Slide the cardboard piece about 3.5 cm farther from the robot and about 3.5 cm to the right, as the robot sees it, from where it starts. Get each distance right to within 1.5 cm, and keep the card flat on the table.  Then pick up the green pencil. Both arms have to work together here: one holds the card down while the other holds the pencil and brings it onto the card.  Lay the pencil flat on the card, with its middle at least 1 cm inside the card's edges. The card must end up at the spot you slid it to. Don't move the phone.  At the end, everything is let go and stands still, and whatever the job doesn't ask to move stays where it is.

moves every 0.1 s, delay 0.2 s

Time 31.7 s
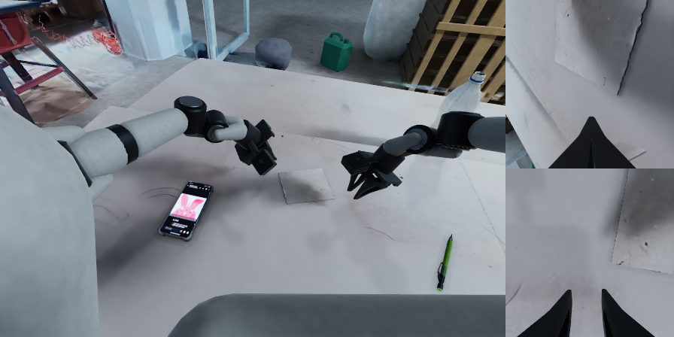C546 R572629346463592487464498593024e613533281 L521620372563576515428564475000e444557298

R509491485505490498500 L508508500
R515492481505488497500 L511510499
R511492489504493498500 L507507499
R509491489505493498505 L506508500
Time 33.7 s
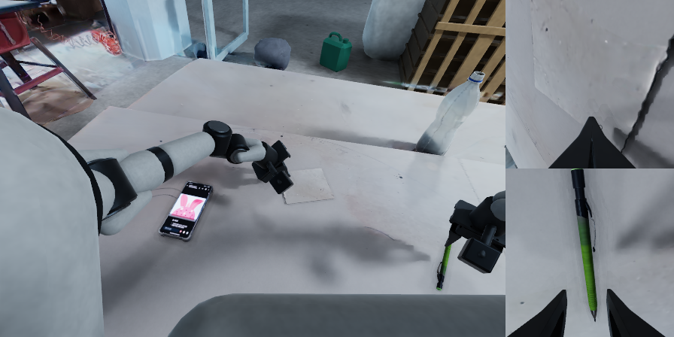C546 R615631312499600497425501566032e620518255 L531636371562577515427564475000e454567300

R492501500502496501500 L499503501
R492501500501497501500 L499503501
R491500502501497502500 L499502501
R492499504502497502500 L498503501
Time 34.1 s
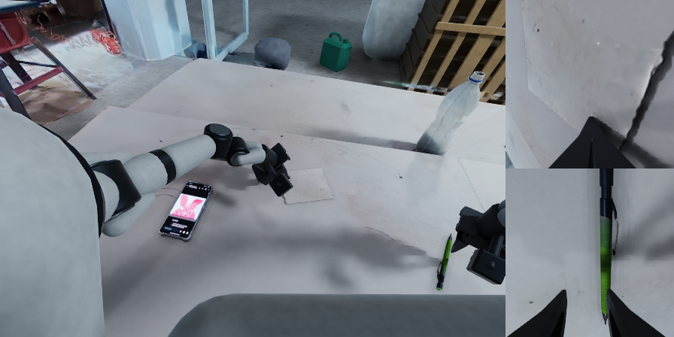C546 R618632309502600498422503563032e620518254 L531638371563576515428564475000e455567300

R492499503502497502500 L498504500
R492500501502497502500 L498504500
R492500502501498502500 L497505499
R490498504 L497505499
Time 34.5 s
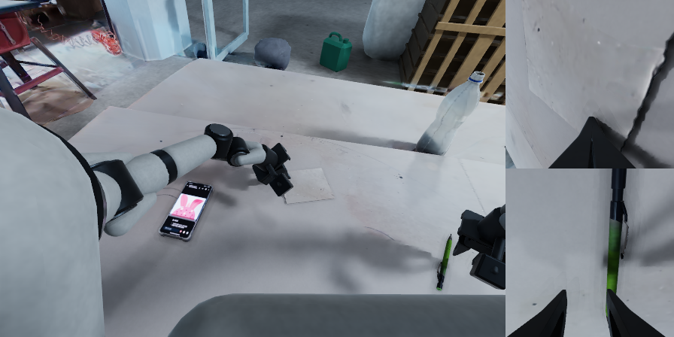C546 R619633309502600499420502561032e620518254 L531638372563576515428565475000e455568300

R489497506 L497504499
R488497506501498502500 L497504499
R488497506501498502500 L497504499
R489497506501499502500 L497504499
R491498505 L497503499
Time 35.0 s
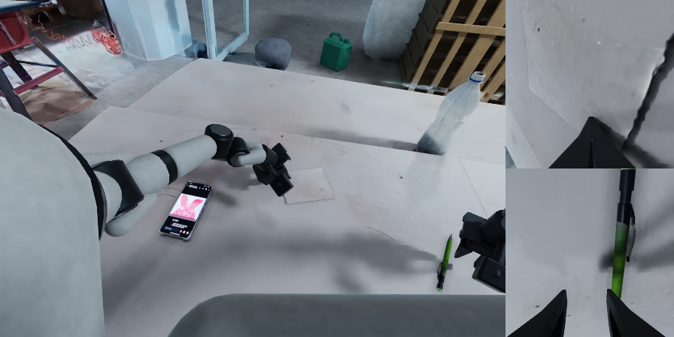C546 R619633308503600499420503560032e620518253 L531638372563576515428565475000e455568300

R493498504 L497503500
R495498503 L497503500
R497498503 L497503499
R499498502 L497503499
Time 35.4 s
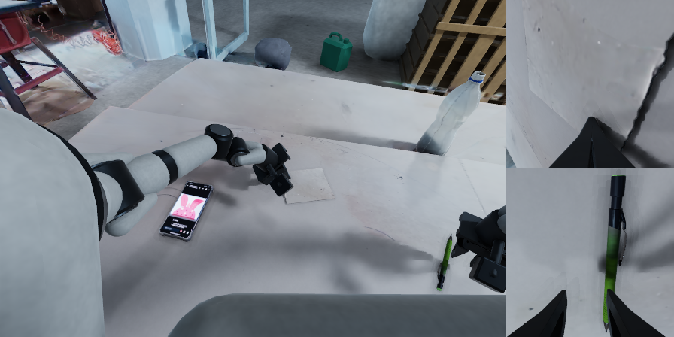C546 R617633309501600499420502560032e620518254 L531638372564576515428565475000e455568300

R500498502 L497503500
L498502499
L498502499
L498502500
L499502499
L498502499
R496503505 L498503499
R493506511 L499502499
R493512511 L499502499
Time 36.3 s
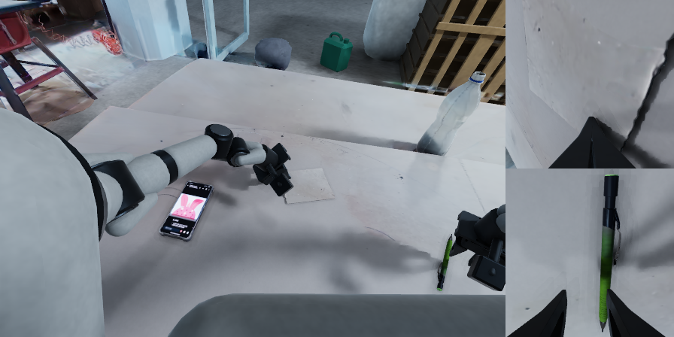C546 R616633309501600500420501560032e620519255 L532638372564576515428565475000e456568300

R498517506 L499502500
R501515499 L499502499
R501509498 L498502499
R502503500501500500467 L497502499
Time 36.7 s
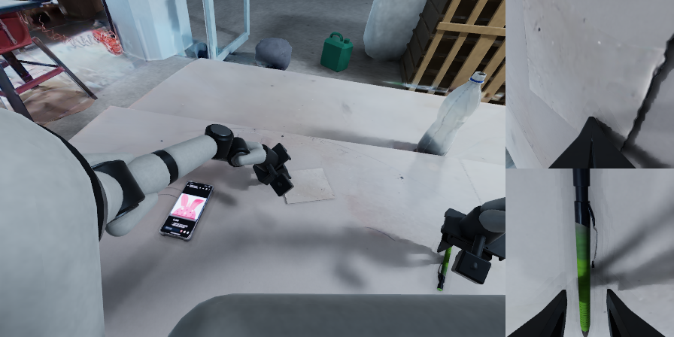C546 R614638313501600499420501560032e620521258 L532638372564576515428565475000e456568301

R502502501501500500467 L499502499
R503502499500500499480
R504502498500500499493
R504502498500500499494 L498502499
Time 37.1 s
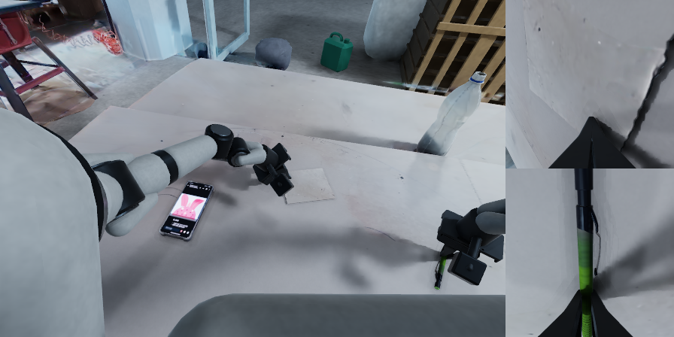C546 R613639313500600500420500560006e620522259 L532638372564576515428565475000e456568301

R504502498500500499492 L498502499
R503502498500500499492 L499502499
R503502498500500499492
R503496498
R503490498 L498502499
R503479500 L498502499
R503471500 L499502499
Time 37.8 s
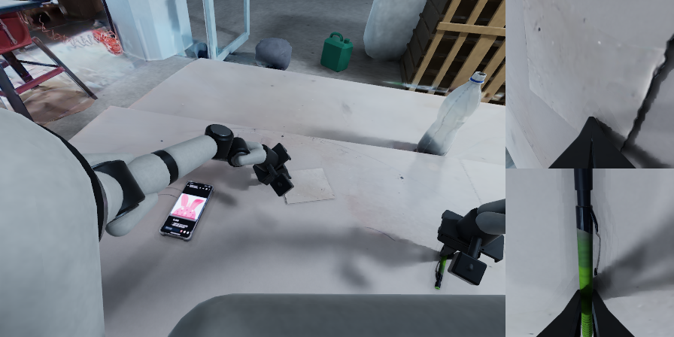C546 R613638313500600500420500560008e620521258 L532638372564576515428565475000e456568301

R501479499
R501491499
R500497498 L498502499
R499499497 L499502499
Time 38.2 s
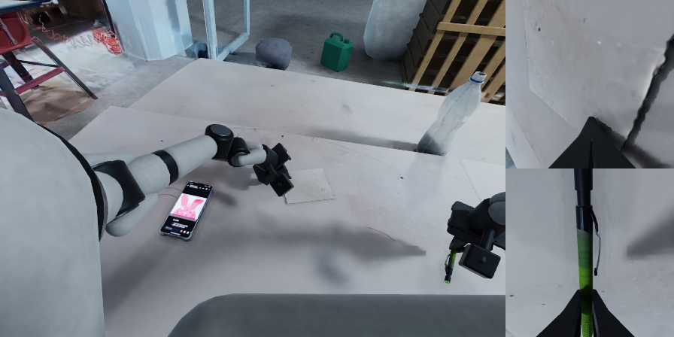C546 R615631314502600501420501560008e619518255 L532638372564576515428565475000e456568301

R499499496 L499501499
R499499497 L499502499
R499499498
hold
L499502499
L498502499
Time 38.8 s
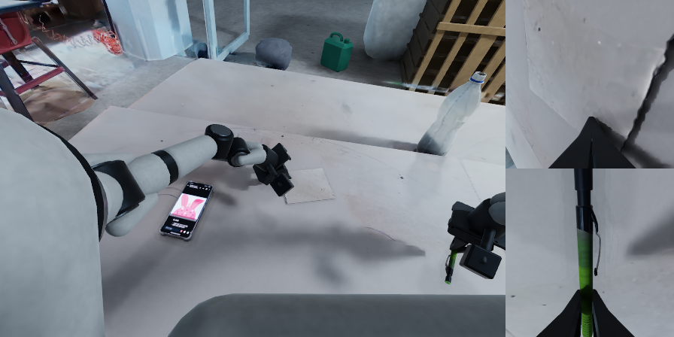C546 R614631313501600501420501560008e619518255 L532638372564576515428565475000e456568301

L498502499
L499502499
hold
R489499510500498500492
R477499520500495500492 L499502499
R478499520500495501492 L498502499
R476499521501495501492 L498502499
R477500521500495500492 L499502499
R471500528501495500492
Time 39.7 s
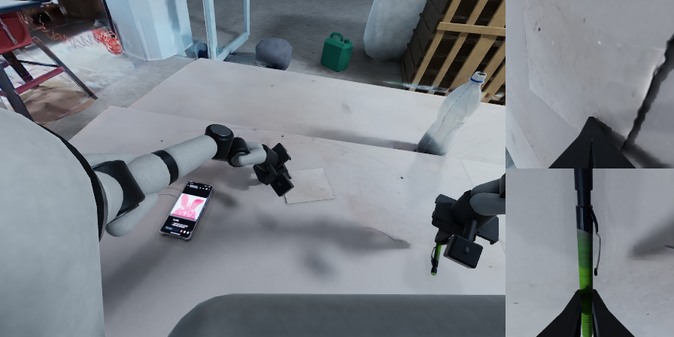C546 R607631318501600500417501556008e619519260 L532638372564576515429565475000e456568301

R467499531501494501492
R472501527501495500492 L498502499
R473502527501495499492 L498502499
R471501527500494500492 L499501499
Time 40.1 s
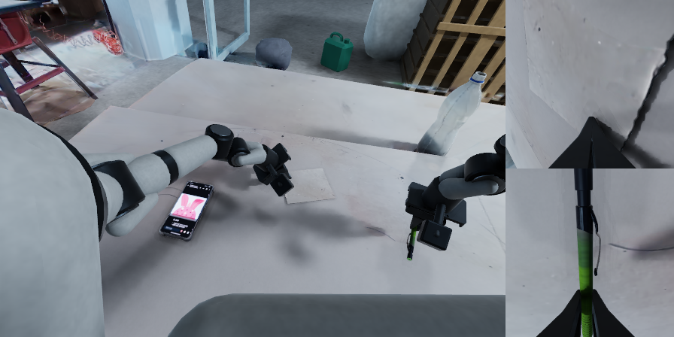C546 R596630328500600500413500549008e617522268 L532638372564576515428565475000e456568301

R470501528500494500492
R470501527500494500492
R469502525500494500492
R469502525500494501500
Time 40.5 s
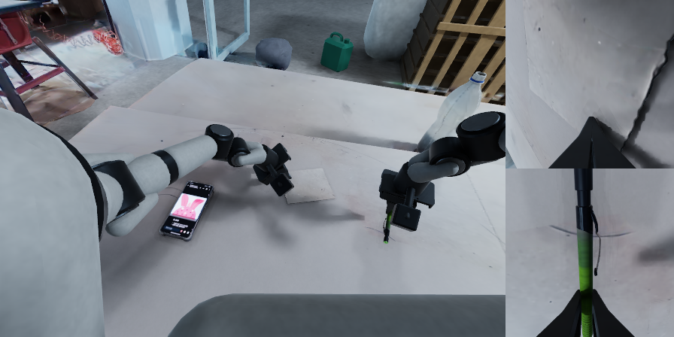C546 R585630339501600500409501542001e613526277 L532638372564576515428565475000e456568301

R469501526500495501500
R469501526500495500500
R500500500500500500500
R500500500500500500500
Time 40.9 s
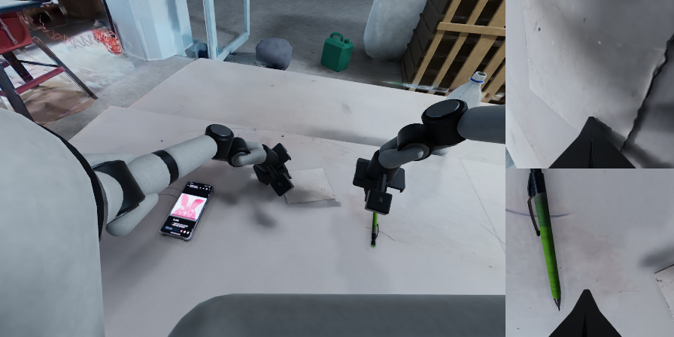C546 R575630347501600500407501537000e609530284 L532638372564576515428565475000e456568301

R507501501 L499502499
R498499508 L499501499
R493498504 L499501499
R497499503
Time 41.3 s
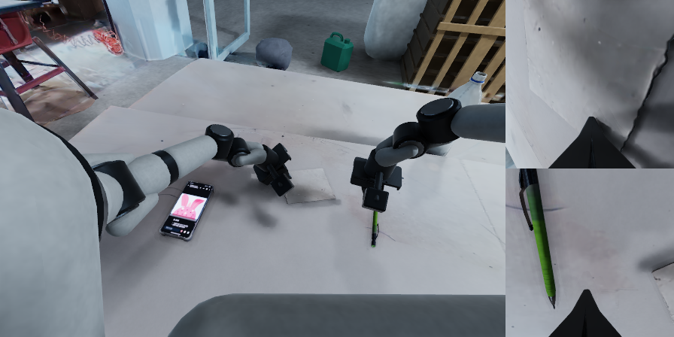C546 R575631348502600500407502536000e608531286 L532638372564576515429565475000e456568300

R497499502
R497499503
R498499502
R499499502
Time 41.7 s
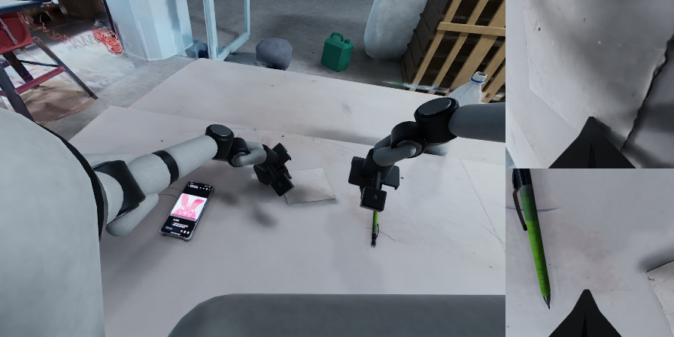C546 R575631348502600500407501536000e608531286 L532638372564576515429565475000e456568300

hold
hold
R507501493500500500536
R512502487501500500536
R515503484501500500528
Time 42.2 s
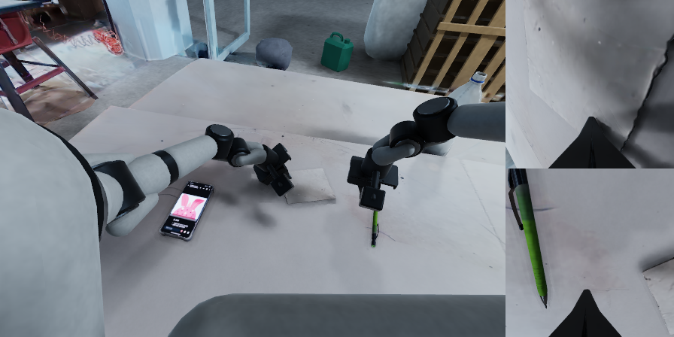C546 R574631348501600500407501536007e608531285 L532638372564576515429565475000e456568300

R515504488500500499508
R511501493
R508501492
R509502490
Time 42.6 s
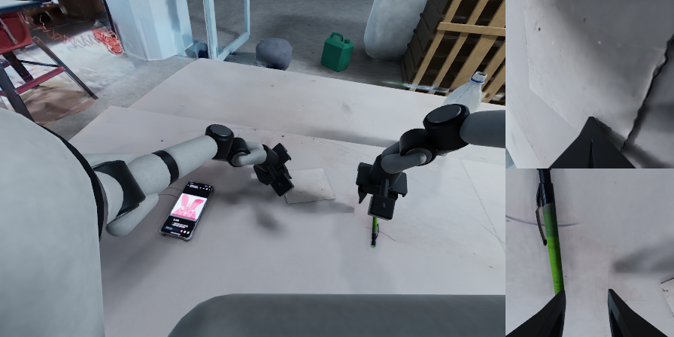C546 R578632344500600501407500536034e610530282 L532638372564576515429565475000e456568300

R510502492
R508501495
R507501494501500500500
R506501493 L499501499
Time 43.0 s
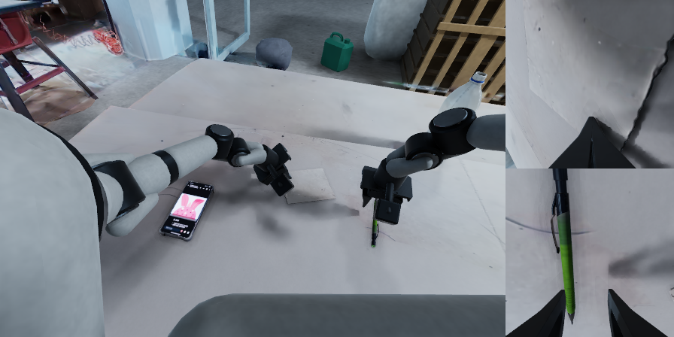C546 R580632341500600500407500535034e611529281 L532638372564576515429565475000e456568300

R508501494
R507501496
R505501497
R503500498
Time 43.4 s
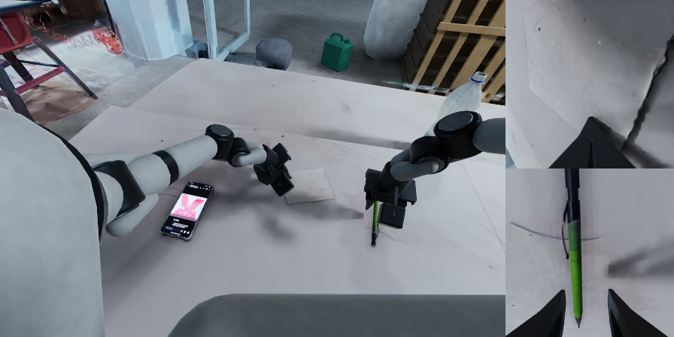C546 R581633340500600501406499535034e612529280 L532638372564576515429565475000e456568300

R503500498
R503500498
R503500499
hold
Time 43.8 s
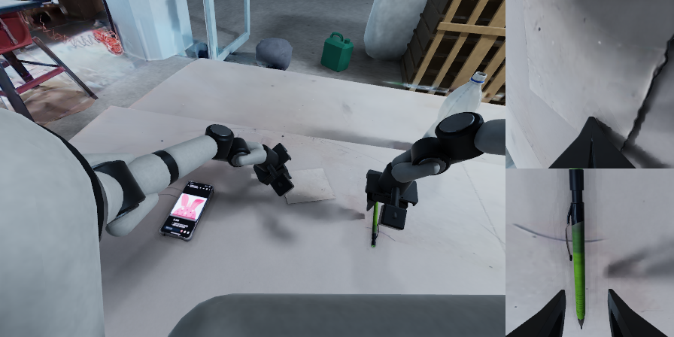C546 R582633339500600501406500535034e612528279 L532638372564576515429565475000e456568300

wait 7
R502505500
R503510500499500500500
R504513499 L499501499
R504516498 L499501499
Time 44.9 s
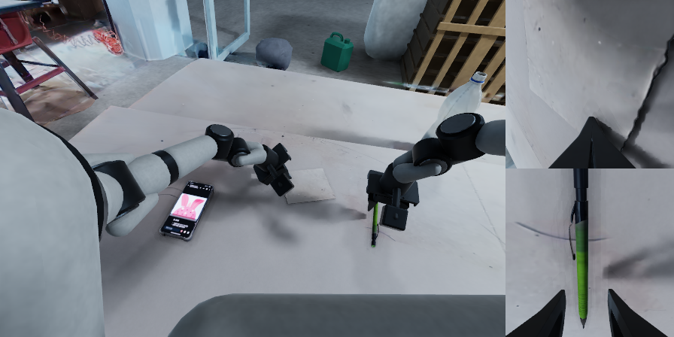C546 R583634339500600502406500535034e612529279 L532638372564576515429565475000e456568300

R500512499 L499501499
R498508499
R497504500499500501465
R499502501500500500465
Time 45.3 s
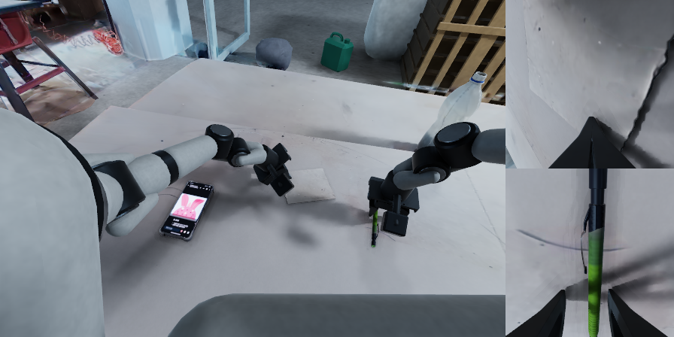C546 R584639338501600500406500535034e612531280 L532638372564576515429565475000e456568300

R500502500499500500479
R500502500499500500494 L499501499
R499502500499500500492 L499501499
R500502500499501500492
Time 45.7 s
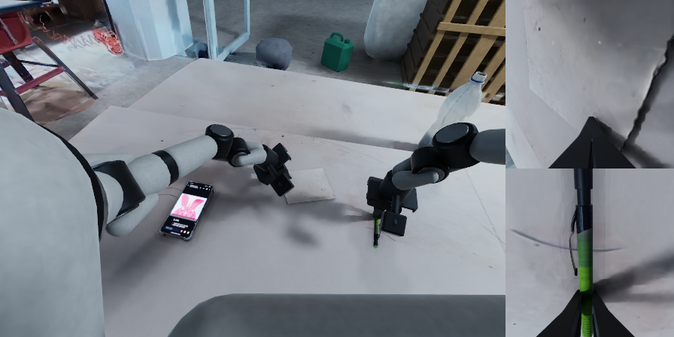C546 R584639339500600501406500535008e612531280 L532638372564576515429565475000e456568300

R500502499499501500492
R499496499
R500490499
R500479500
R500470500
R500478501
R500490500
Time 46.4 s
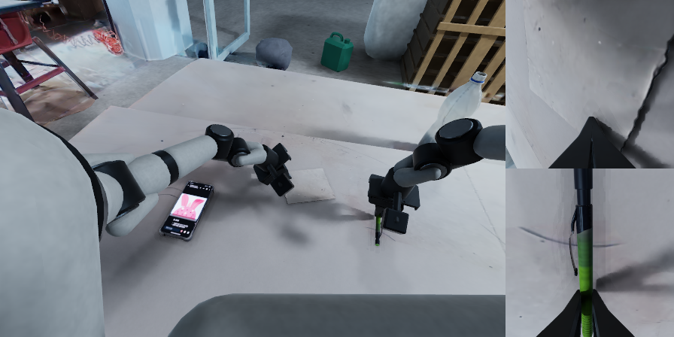C546 R584635339500600500407500536008e612530280 L532638372564576515429565475000e456568300

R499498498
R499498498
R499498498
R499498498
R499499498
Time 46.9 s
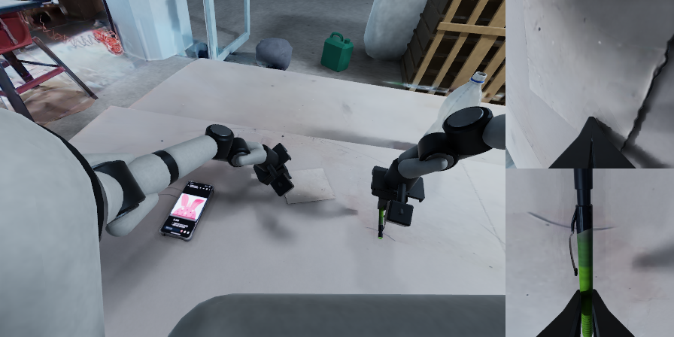C546 R584631340501600501407500536008e613527278 L532638372564576515429565475000e456568300

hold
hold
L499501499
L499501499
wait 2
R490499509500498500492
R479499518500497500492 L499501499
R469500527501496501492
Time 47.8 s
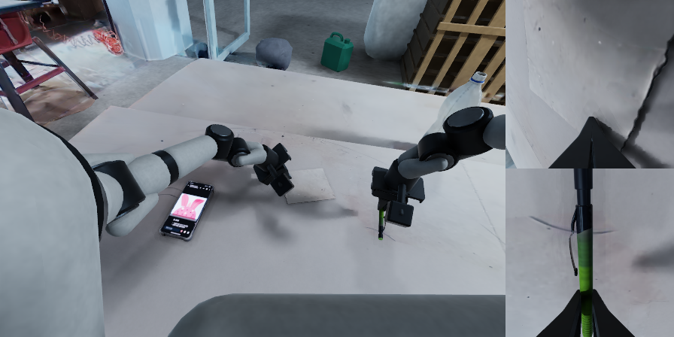C546 R584631339501600500406501535008e612528280 L532638372564576515429565475000e456568300

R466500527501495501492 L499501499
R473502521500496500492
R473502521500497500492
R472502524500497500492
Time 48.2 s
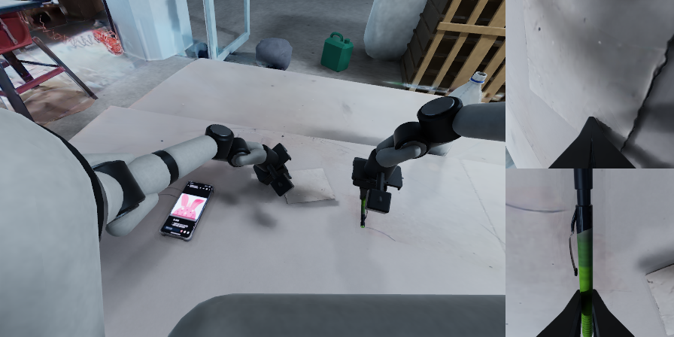C546 R573630349501600501405500530008e607531287 L532638372564576515429565475000e456568300

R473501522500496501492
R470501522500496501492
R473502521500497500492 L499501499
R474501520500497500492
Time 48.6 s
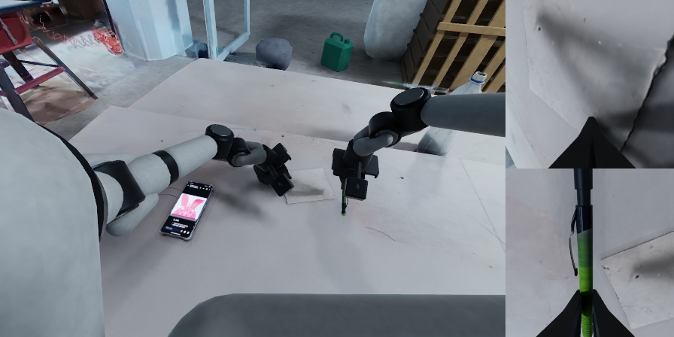C546 R563631357500600500404500526008e600535294 L532638372564576515429565475000e456568300

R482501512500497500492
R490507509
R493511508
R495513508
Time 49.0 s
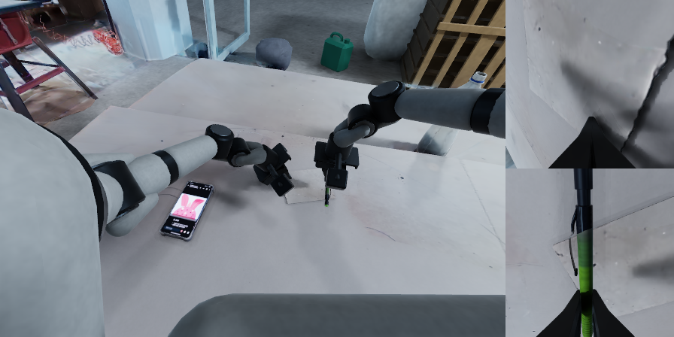C546 R555631363499600500403499523008e594539299 L532638372564576515429565475000e456568300

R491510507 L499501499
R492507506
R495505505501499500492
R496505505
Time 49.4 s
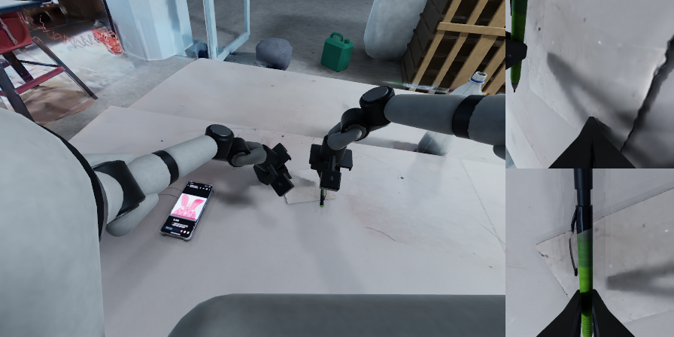C546 R553635365500600500403500524008e591542301 L532638372564576515429565475000e456568300

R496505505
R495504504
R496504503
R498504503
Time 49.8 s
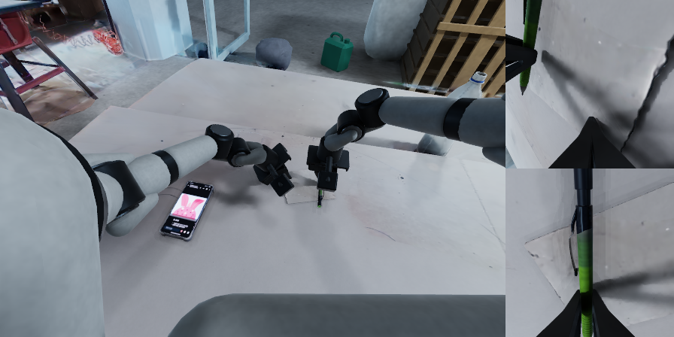C546 R552637366501600500403501523008e589544302 L532638372564576515429565475000e456568300

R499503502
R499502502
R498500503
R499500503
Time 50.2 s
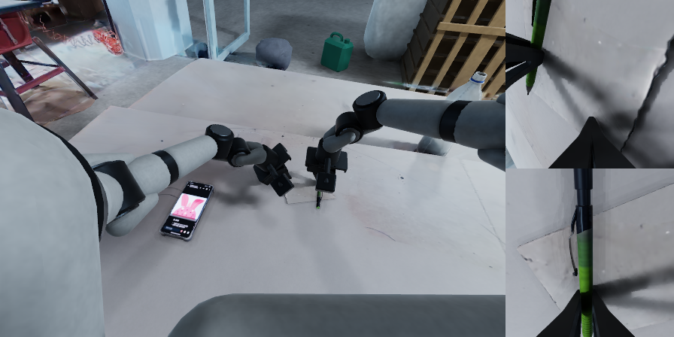C546 R552638366501600500403501523008e589545302 L532638372564576515429565475000e456568300

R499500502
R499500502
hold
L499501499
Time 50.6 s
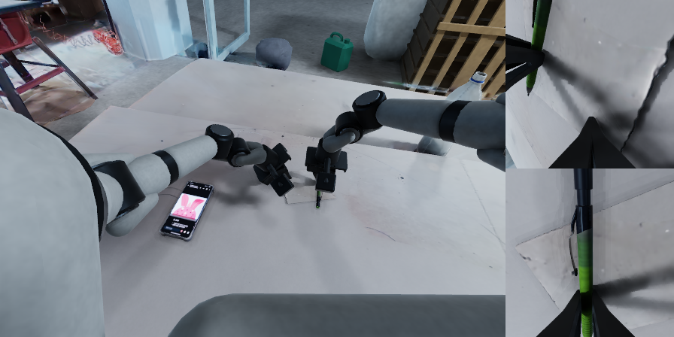C546 R552638366501600500403501523008e589545302 L532638372564576515429565475000e456568300

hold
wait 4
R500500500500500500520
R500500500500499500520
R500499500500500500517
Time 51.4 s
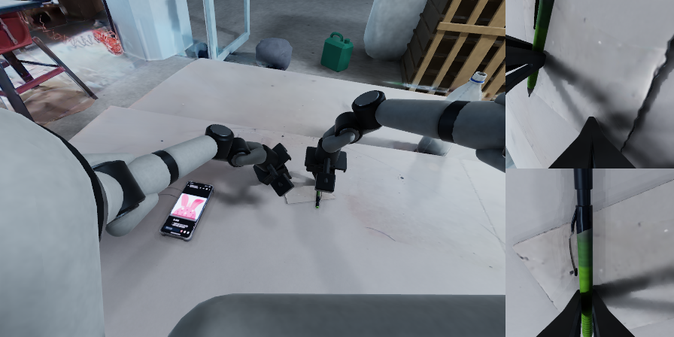C546 R552638366500600500403500523010e588545302 L532638372564576515429565475000e456568300

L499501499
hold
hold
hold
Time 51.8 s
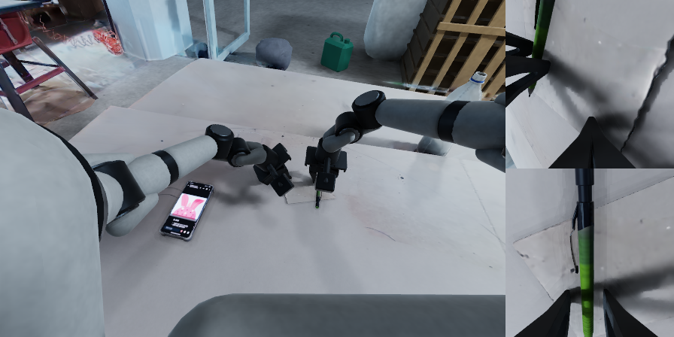C546 R552638367501600501403500523026e589543302 L532638372564576515429565475000e454567300

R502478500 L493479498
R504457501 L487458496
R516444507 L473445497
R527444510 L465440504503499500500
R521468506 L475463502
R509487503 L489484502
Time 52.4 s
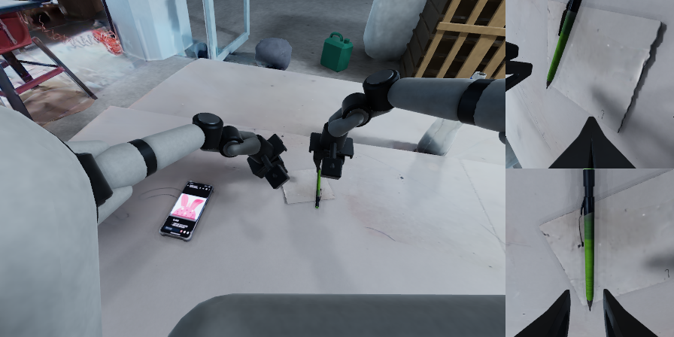C546 R556622367500600500403500522026e591537301 L524623369563576514428564474000e446561298

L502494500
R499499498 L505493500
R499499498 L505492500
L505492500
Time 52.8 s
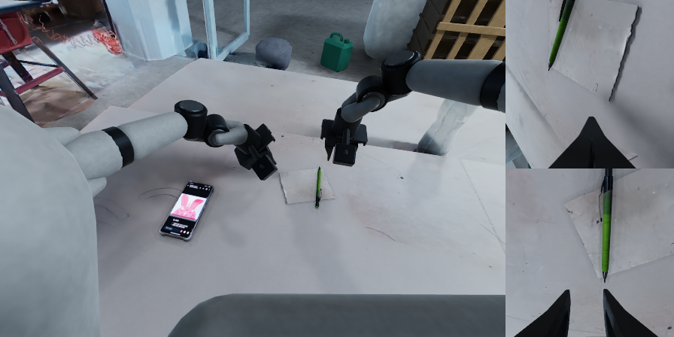C546 R559618369500600501403500524026e593533299 L520621369561578516427563474000e442556296

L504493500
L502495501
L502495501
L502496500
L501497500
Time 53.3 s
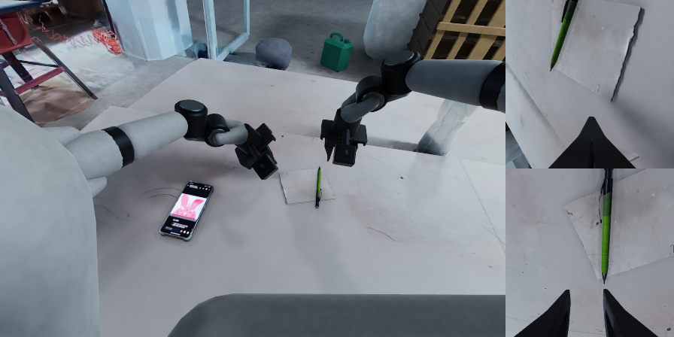C546 R558618368500600501403500523026e593533299 L520620369562577515427563474000e442556296

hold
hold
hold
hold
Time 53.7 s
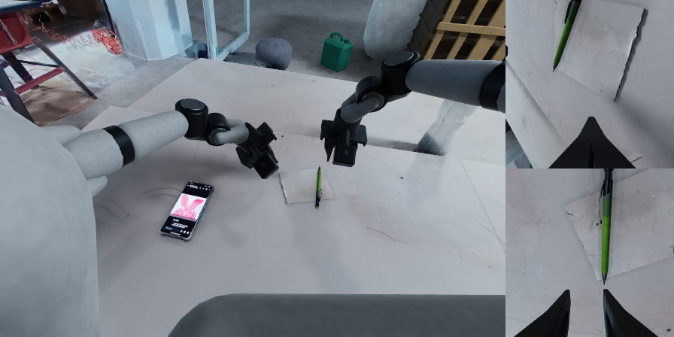C546 R558618368500600501403500523026e593533299 L521620369562577515427564474000e442556296

hold
hold
hold
hold
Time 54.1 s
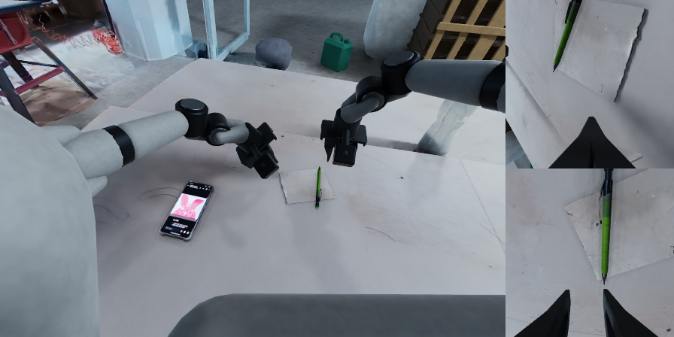C546 R558618368500600501403500523026e593533299 L521620369562577515427564474000e442556296

hold
hold
hold
hold
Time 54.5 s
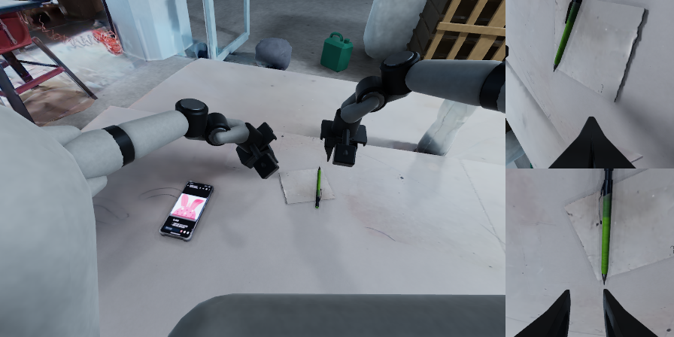C546 R558618368500600501403500523026e593533299 L521619369562577515427564474000e442556296

hold
hold
hold
hold
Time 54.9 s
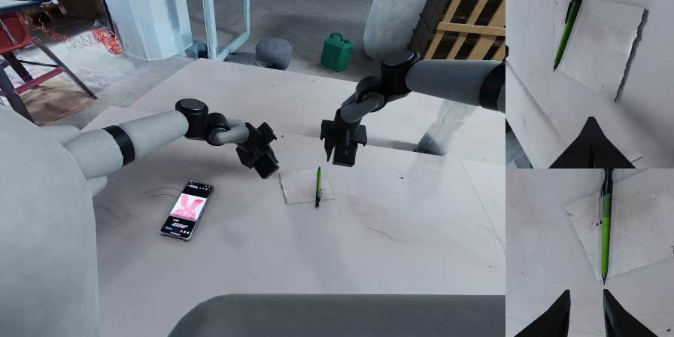C546 R558618368500600501403500523026e593533299 L521619369562577515427564474000e442556296

done
